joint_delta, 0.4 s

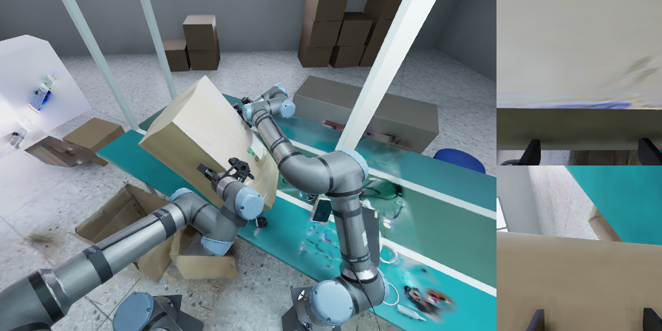R joints -73 -133 -47 -94 154 9, 713 23 364, -29 86 -43, -9 -47 -88, 88. L joints -130 -80 -120 -41 146 7, 408 80 380, 74 46 -49, -14 -61 -78, 88. Camera -92 -45 989, 66 -3 -75, -5 -100 -1

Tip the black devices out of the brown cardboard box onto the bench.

R482527435585555518500 L490481496572544580500
